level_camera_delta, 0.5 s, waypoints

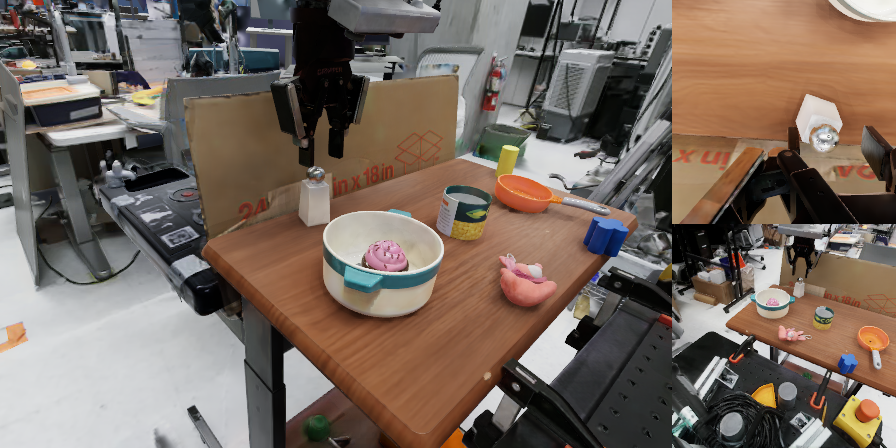R -8 163 484, 2 100 -1, -68 1 -73, 50. Camera 264, 3 48 88, 100 -6 0

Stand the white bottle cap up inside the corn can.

R493527506501500502499
